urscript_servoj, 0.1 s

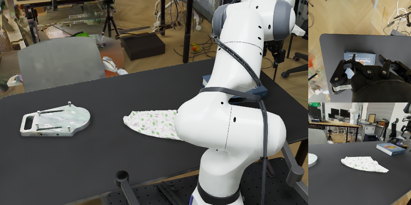R joints -29 50 -16 -74 16 129 -144, 599 -509 151, 12 -9 -99, -99 -10 -11, 88. Camera -506 307 896, 77 -19 -61, -24 -97 0
servoj([-0.5067, 0.8667, -0.2826, -1.2833, 0.2818, 2.2517, -2.5173])
rq_move(2)

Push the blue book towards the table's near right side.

servoj([-0.5118, 0.9076, -0.2744, -1.2790, 0.2870, 2.2992, -2.5268])
